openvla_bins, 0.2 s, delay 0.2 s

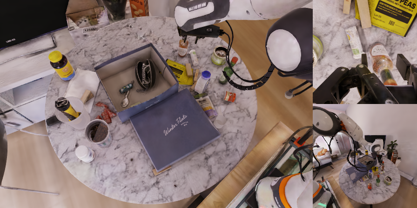R 157 -293 932, 0 36 93, -99 -11 4, 48. Camera 884, -1 -45 -89

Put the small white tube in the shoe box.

136 127 139 131 123 118 137
